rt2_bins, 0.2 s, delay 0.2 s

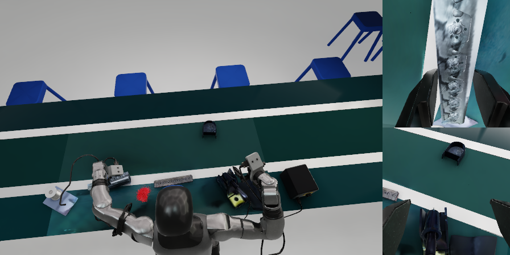R 233 -275 264, 76 32 -57, 38 -93 -2, 82. L 278 362 67, -3 10 -99, -97 -23 1, 35. Camera -98 -43 1153, 51 -3 -86, -9 -100 -2

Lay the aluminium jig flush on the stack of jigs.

0 128 128 128 128 128 128 0 128 128 126 128 128 128 255
